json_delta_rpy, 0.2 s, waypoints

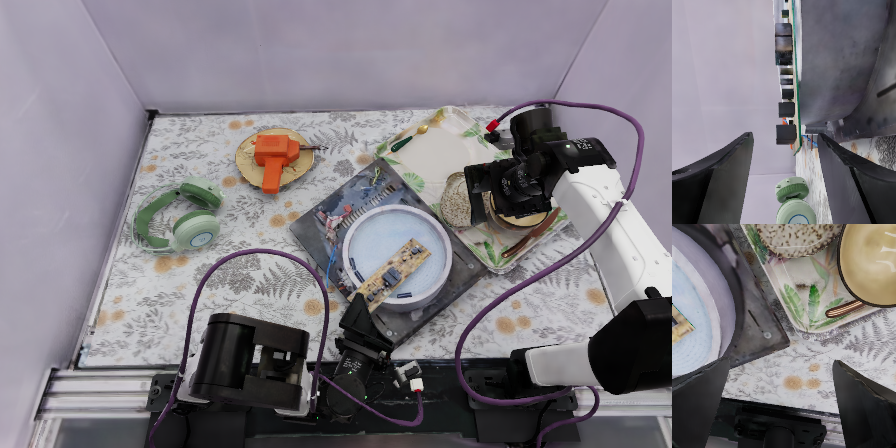R 290 -266 179, 40 7 -91, 16 -99 -1, 84. L 139 -7 93, 90 -43 -5, -6 -2 -100, 52. Camera -127 25 847, 51 2 -86, 0 -100 -2

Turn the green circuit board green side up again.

{"right": {"position": {"x": -0.2, "y": 0.0, "z": -0.1}, "grip": 1.00}, "left": {"position": {"x": 4.0, "y": -3.2, "z": -1.0}, "rotation": {"roll": 0.6, "pitch": -0.2, "yaw": -0.7}, "grip": 0.62}}
